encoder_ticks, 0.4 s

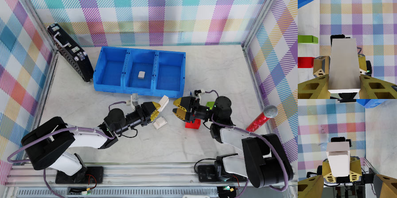R joints 10 71 14 54 -64 89, 235 -110 183, 27 96 -4, -5 -3 -100, 59. L joints -52 86 23 63 11 -90, 225 -35 195, 45 -89 0, 0 0 100, 31. Camera -165 -12 950, 50 1 -87, -1 -100 -2
2162,2859,2204,2658,1318,3055,59,1460,3025,2313,2767,2178,1024,31

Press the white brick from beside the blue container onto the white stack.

2192,2891,2218,2728,1339,3081,59,1460,3025,2313,2767,2178,1024,0
